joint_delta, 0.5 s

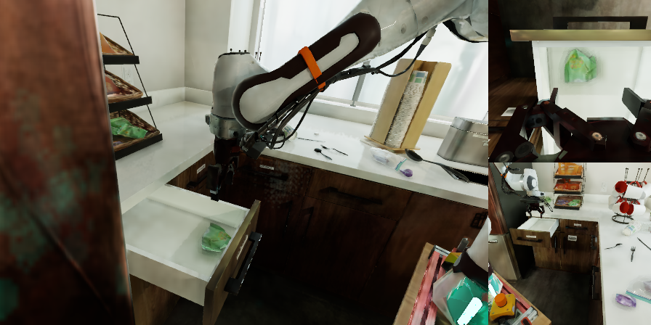R joints 27 22 0 -110 -2 133 2, 554 286 43, 0 -1 -100, -44 90 0, 88. Camera 152 653 389, 61 -67 -42, -69 -71 12

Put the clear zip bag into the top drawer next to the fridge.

R355523491543510483341499
